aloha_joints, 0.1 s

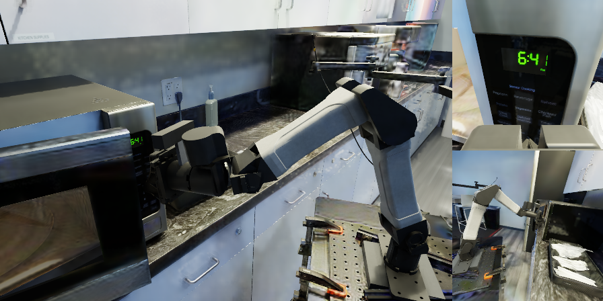R joints 23 112 78 24 35 6, 552 128 164, 96 -22 -15, -22 -97 0, 0. Camera 227 605 503, 27 -87 -41, -96 -29 -1
[0.394, 1.953, 1.356, 0.415, 0.612, 0.104, 0.00]

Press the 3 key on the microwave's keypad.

[0.385, 1.980, 1.386, 0.407, 0.601, 0.104, 0.00]
